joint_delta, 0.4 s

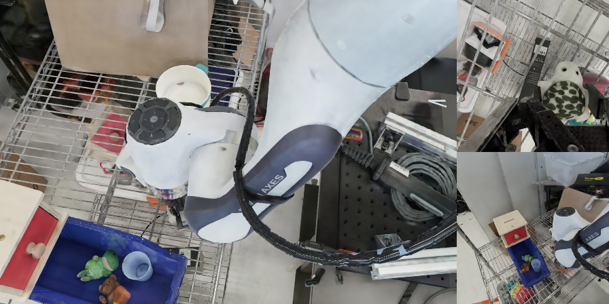R joints 10 44 0 -109 -1 154 -19, 612 110 17, 2 0 -100, -50 86 -1, 53. Camera 462 336 772, 10 -44 -89, -98 -22 0

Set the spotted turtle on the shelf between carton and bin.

R495461501490502458494460
